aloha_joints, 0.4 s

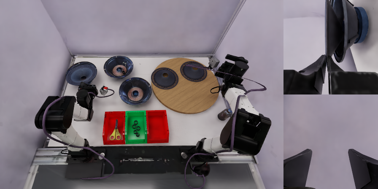R joints -22 84 56 15 1 -88, 425 -514 272, 90 -38 -23, 20 -12 97, 70. L joints 0 100 21 69 -10 86, 404 369 122, 97 17 -16, -15 -6 -99, 2. Camera -112 10 856, 51 -1 -86, -1 -100 0
[-0.003, 1.750, 0.370, 1.212, -0.171, 1.509, 0.02, -0.376, 1.463, 0.972, 0.257, 0.025, -1.533, 0.80]

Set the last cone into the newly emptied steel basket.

[-0.012, 1.846, 0.348, 1.347, -0.198, 1.514, 0.00, -0.376, 1.463, 0.972, 0.257, 0.025, -1.533, 0.81]
